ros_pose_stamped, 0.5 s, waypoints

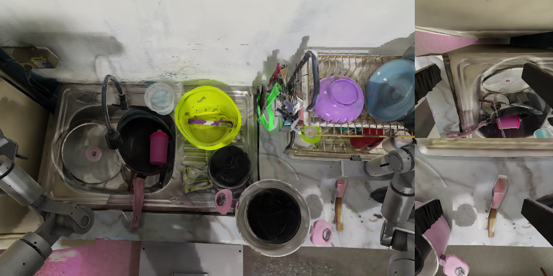R 424 -524 294, 3 2 -100, -1 -100 -3, 96. L 413 539 295, 0 1 -100, 100 0 0, 96. Camera 253 -77 1362, 26 1 -96, 2 -100 0
right_pose: {position: {x: 0.4242, y: -0.5243, z: 0.2939}, orientation: {x: -1.000, y: 0.008, z: -0.015, w: 0.013}}
right_gripper: {position: 0.0960}
left_pose: {position: {x: 0.4125, y: 0.5392, z: 0.2950}, orientation: {x: -0.707, y: -0.707, z: -0.003, w: 0.006}}
left_gripper: {position: 0.0960}

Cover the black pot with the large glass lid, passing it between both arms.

left_pose: {position: {x: 0.4176, y: 0.5087, z: 0.2698}, orientation: {x: -0.761, y: -0.648, z: -0.028, w: -0.024}}
left_gripper: {position: 0.0564}
